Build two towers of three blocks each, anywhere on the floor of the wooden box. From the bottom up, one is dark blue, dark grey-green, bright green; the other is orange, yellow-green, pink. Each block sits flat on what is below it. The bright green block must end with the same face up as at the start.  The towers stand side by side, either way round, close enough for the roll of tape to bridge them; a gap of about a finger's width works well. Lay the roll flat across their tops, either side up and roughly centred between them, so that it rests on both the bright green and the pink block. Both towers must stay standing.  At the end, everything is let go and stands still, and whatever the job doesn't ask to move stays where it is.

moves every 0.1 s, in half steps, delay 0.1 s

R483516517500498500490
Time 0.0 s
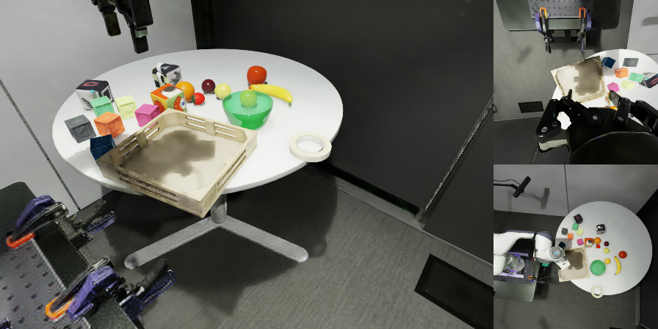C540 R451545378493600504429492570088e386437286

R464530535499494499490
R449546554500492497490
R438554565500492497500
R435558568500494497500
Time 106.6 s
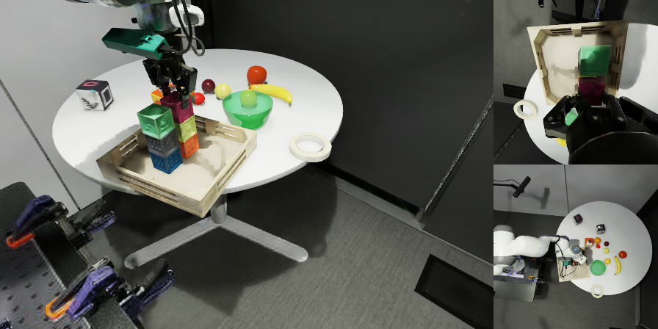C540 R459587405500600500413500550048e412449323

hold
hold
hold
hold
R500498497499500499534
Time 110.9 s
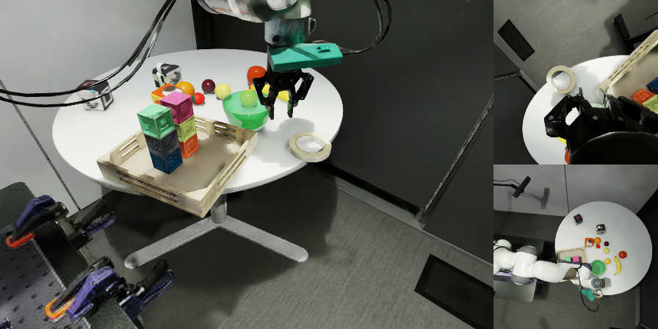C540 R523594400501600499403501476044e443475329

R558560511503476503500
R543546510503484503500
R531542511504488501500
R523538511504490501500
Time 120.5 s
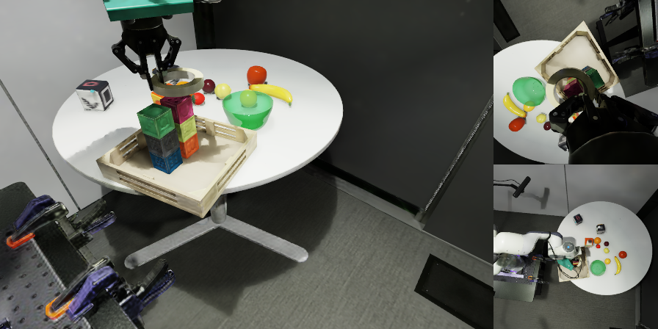C540 R452571394500600498410499457020e402441308

R459512491506504500490
R472514492504506498490
R479512493503506500490
R480510498503506500490
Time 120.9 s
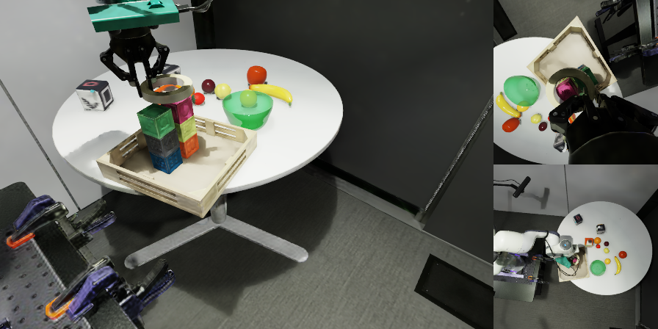C540 R447574393500600499410500457020e400441308

R483510500
R483512503
R483516503
R485514505
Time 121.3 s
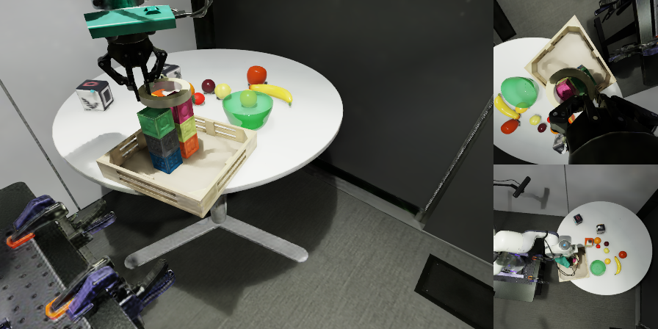C540 R445576392500600499409500458020e400441308

R487510505
R490506504
R492502506
R492500506
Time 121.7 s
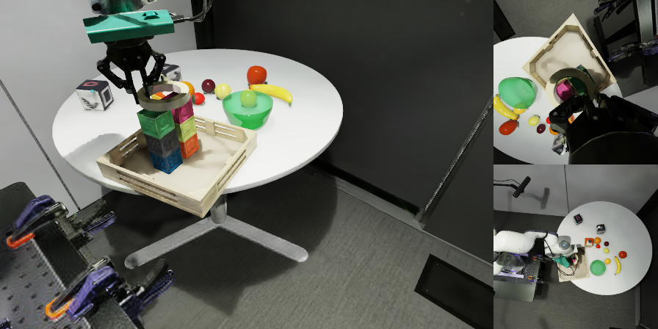C540 R445577392500600499409500458020e400441308

R492500506
R493500504
R496500502
hold
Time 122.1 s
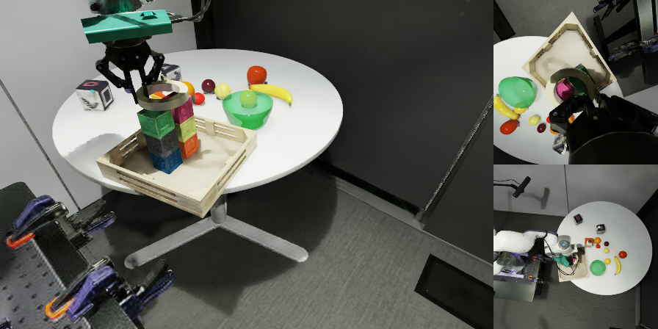C540 R444577392500600500409500459020e400441308

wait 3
R501504501
R501508501
R501512501
R501516501
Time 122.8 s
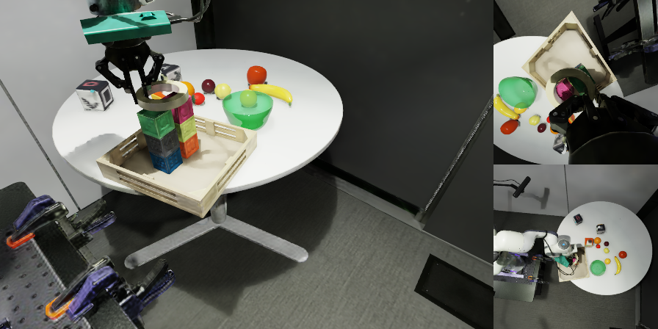C540 R444578393500600500409500460020e400441309

R503518500
R503518500
R504514501
R504508501
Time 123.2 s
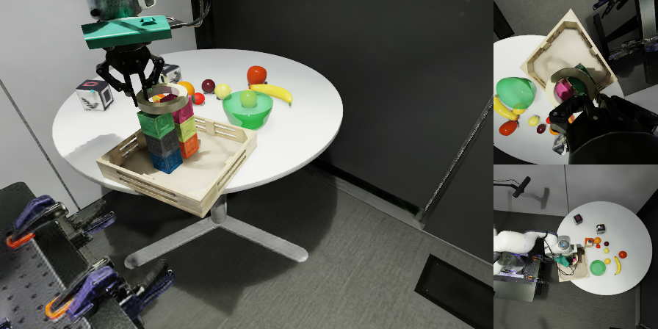C540 R443579393500600500408500460020e401441309

R506506500
R506502500
R506502500
R506502500
R506502500
R506502500
R506502500
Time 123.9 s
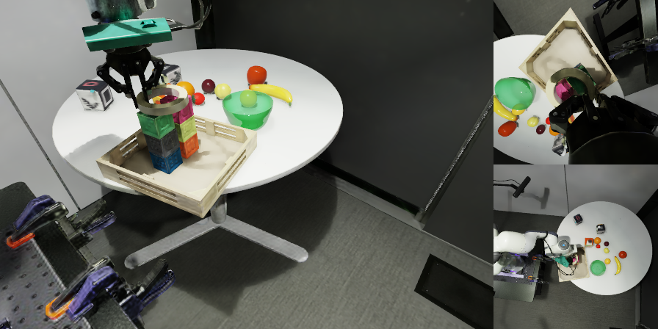C540 R443580393500600500408500460020e401441310

R506500500
R504500501
R503500503
hold
